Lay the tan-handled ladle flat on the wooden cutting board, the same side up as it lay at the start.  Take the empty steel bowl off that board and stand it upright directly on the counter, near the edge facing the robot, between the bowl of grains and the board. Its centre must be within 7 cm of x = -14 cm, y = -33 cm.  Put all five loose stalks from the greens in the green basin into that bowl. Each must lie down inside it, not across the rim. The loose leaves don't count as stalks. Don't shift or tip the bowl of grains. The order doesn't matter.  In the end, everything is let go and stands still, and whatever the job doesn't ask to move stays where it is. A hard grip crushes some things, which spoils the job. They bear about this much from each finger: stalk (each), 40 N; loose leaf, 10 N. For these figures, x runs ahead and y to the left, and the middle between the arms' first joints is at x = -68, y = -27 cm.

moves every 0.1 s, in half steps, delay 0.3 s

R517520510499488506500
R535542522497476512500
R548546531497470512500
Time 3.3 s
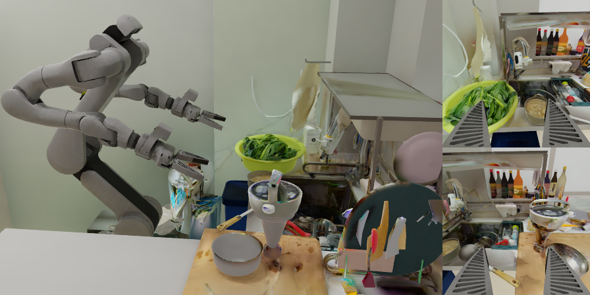C520 R488635562592539491490502401119e332583593 L504633688594533488487500401119e343581707

R550544531497468512500
R547546529497468512500
R545546527497470512500
R543548524495470513500
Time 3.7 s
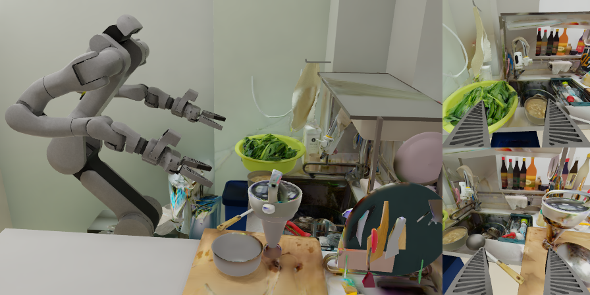C520 R494644566588547505506500400119e338596584 L504633688594533488487500401119e343581707

R541548522493470513500
R534546518492468515480
R530544517490468515480
R528544513487468513476
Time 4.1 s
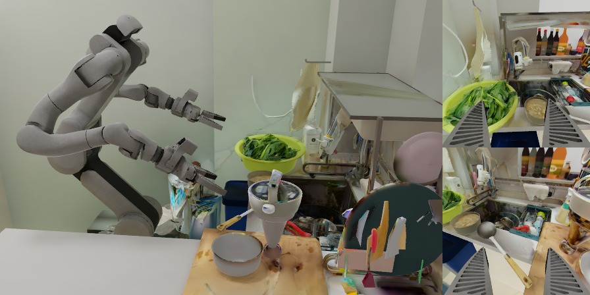C520 R502654571580555522527499404119e352611566 L504633688594533488487500401119e343581707

R526546515488466515486
R524548514488468515477
R527546509485468514485
R525542505487470513478
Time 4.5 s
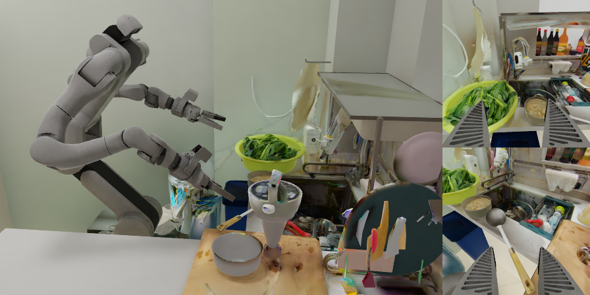C520 R506665576567566535548498413086e369617548 L504633688594533488487500401119e343581707

R526532497489476511486
R524524497491480507494
R518508498494488503500
R516506496496492500485
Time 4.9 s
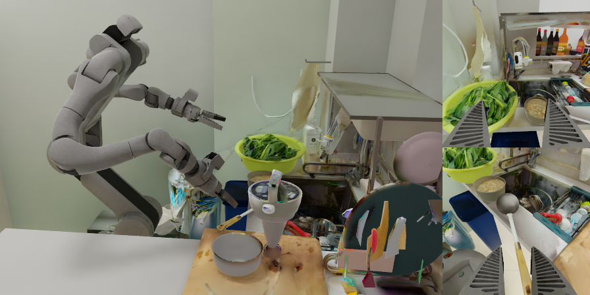C520 R509675579550575543567498425053e386616534 L504633688594533488487500401119e343581707

R510514501496490502485
R510512501494490505493
R512508499496492502500
R512506495496494502500
